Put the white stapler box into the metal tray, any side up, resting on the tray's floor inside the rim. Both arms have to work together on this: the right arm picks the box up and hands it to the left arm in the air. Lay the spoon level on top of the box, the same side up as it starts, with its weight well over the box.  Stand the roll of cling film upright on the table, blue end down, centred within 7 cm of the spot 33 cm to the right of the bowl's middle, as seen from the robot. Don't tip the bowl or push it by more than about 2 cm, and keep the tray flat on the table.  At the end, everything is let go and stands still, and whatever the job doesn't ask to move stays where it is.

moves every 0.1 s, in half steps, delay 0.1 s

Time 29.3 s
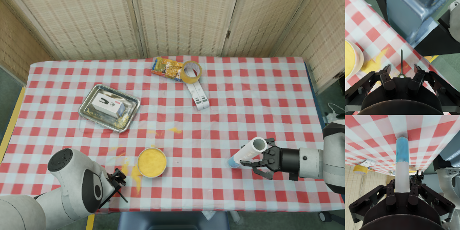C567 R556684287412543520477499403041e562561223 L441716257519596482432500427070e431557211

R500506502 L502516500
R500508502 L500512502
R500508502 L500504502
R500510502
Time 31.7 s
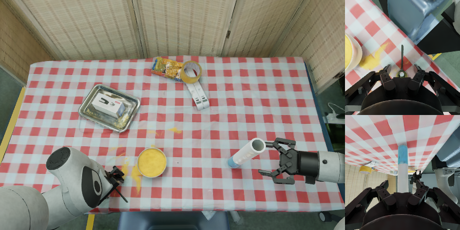C567 R570681285411541521477500403085e565563226 L438718260520597483433501426070e430558214

R519496493
R515496494
R515496494
R515498494
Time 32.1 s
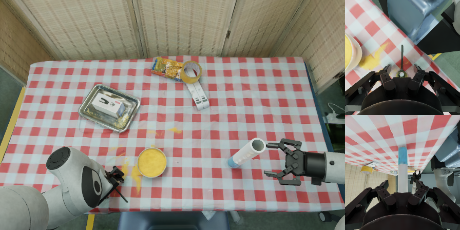C567 R573680284411541521477500403085e566563226 L439718260520597483433501426070e430558214

R515498494
R511498495
R505498497
hold
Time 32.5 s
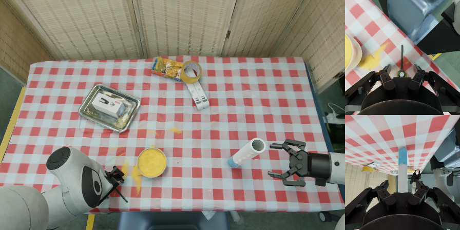C567 R575680283411541521477500403085e567563227 L439718260520597483433501426070e430558214

hold
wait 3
L507500494500500500460
L514500489500500500460
L512500489500500500460
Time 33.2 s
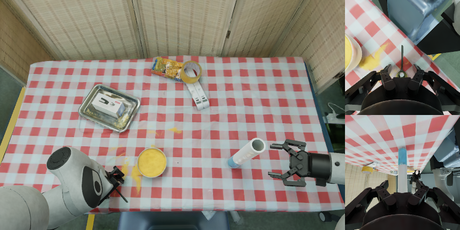C567 R575680283411541521477499403085e567563227 L440718259520596482433500426058e431558214

L505498497502498501460
L500498500502498500460
L500500500500500500460
L501500498500500500469
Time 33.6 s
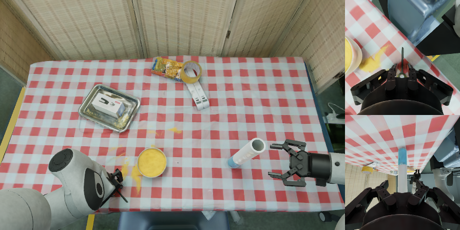C567 R575680283411541520477499403085e567563227 L440718258520597483434500425018e431558213

L502500500500500500478
L502500500500500500487
L501500498500500500495
L501474498500500500494
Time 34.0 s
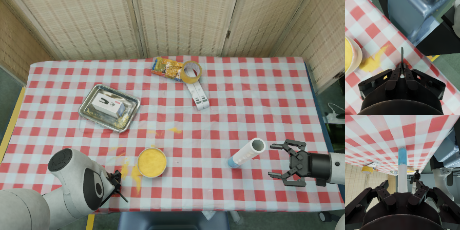C567 R575680283411541520477499403085e567563227 L440718258520597483434500425005e430557210

L501446498500500500494
L499406506
L494390510500498500494
L485404551500494500494
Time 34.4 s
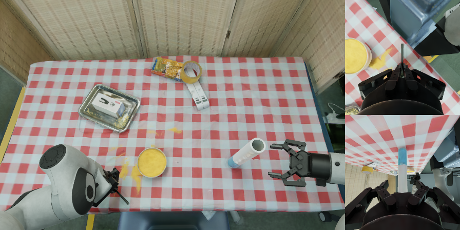C567 R575680283411541520477499403085e567563227 L440702260520597484434501425005e428555198

L480426589500490500494
L473468623498488500494
L473490630496490501494
L473502632498488500494
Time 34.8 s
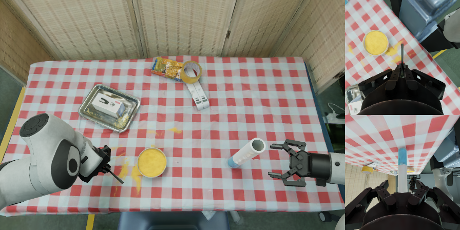C567 R575680283411541520477499403085e567563227 L435692282521597485440501420005e427556200

L475496629498488499494
L475492629500488498494
L475494631500486498494
L475498631500486500494
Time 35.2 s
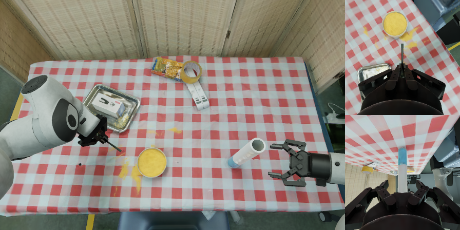C567 R575680283411541521477499403085e567563227 L430691309522597488449501414005e426561221

L475496631498488499494
L475496631500488498494
L473496632500490498494
L478516610500492500494
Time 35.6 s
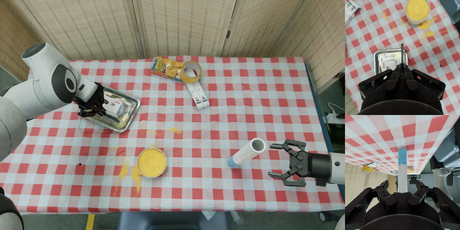C567 R575680283411541521477499403085e567563227 L424691336523597490457501410005e425571239

L484530590498494500494
L493544549
L496542519
L500522500
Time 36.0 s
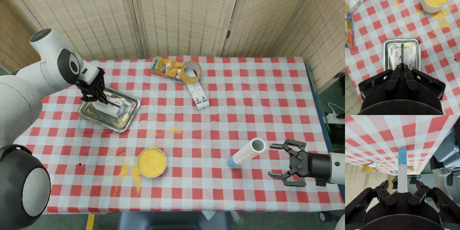C567 R575680283411541521477499403085e567563227 L422699347523597489459499409005e423581250

L500504502
L502496501
L502496501
hold
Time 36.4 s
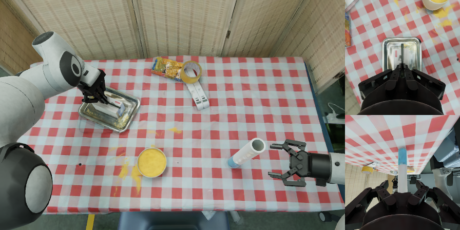C567 R575680283411541521477499403085e567563227 L422699348523597490459500409005e423582251

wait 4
L500506500
L500510500
L500514500
L499516502
L500514502
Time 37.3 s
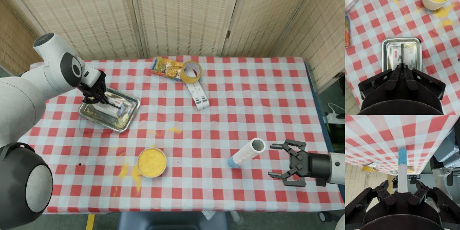C567 R575680283411541521477499403085e567563227 L422701347523597489459500409005e423582251

L501512504
L501508504
L499504504
L499502502
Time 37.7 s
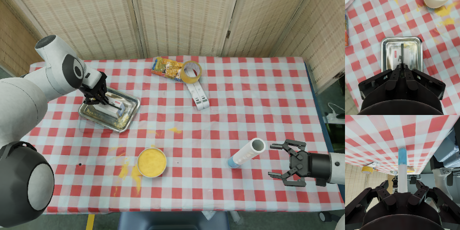C567 R575680283411541521477499403085e567563227 L422703347524597489459500409005e423583252

hold
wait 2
L499502502500498500530
L500500502500498500530
L500500502500498500529
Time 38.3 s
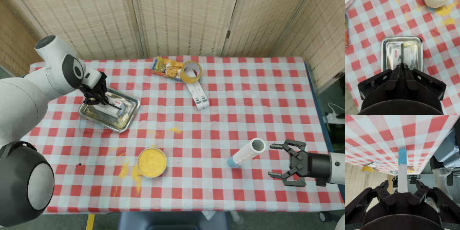C567 R575680283411541521477499403085e567563227 L422703348524597490460500409016e423583252

L500498502500500500520
L498478500500500500512
L498458500
L498428499
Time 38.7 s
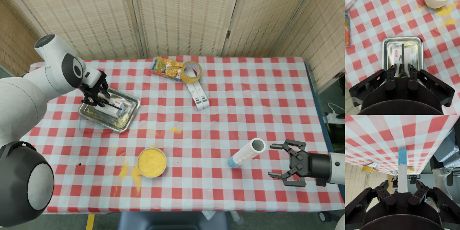C567 R575680283411541521477499403085e567563227 L422699348524597490460501409036e423581251

L495416497
L495420497
L495430497
L495450497
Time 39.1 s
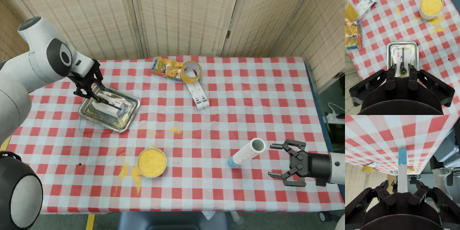C567 R575680283411541521477499403085e567563227 L422683348524597490460501409036e423576246

L496462499
L497482497
L499494496
L499500496
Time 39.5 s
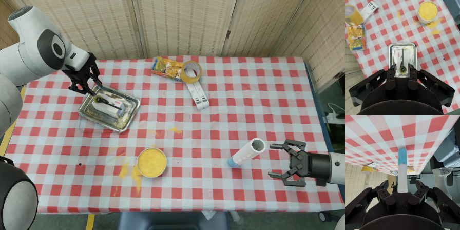C567 R575680283411541521477499403085e567563227 L421678348524597490460501409036e423575244

hold
hold
hold
hold
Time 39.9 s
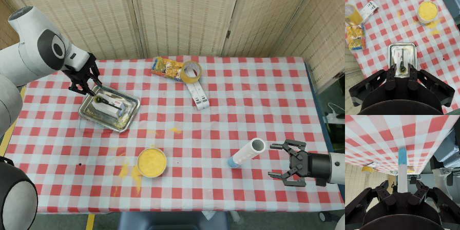C567 R575680283411541521477499403085e567563227 L421678348524597490460500408036e423575244

hold
hold
hold
hold
